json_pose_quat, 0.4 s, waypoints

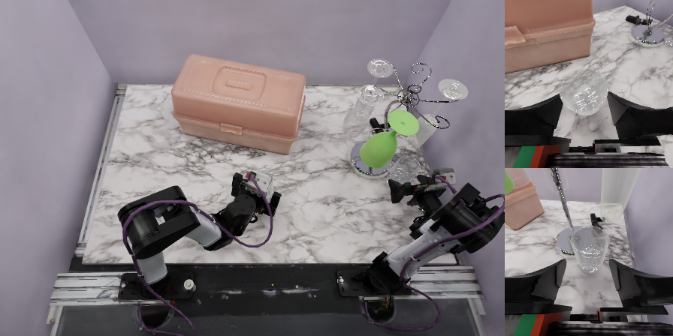R 295 -448 79, 98 17 -10, 17 -99 -1, 91. L 275 4 72, 86 -46 -22, -48 -88 -2, 91. Camera -164 56 955, 50 -2 -87, -2 -100 2
{"right": {"position": [0.295, -0.448, 0.079], "rotation": [0.061, -0.738, -0.057, -0.670], "gripper": 0.091}, "left": {"position": [0.275, 0.004, 0.072], "rotation": [0.148, 0.754, -0.197, 0.609], "gripper": 0.091}}

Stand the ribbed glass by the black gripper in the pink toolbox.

{"right": {"position": [0.331, -0.449, 0.072], "rotation": [0.049, -0.738, -0.039, -0.672]}, "left": {"position": [0.268, 0.006, 0.077], "rotation": [0.150, 0.752, -0.196, 0.611]}}
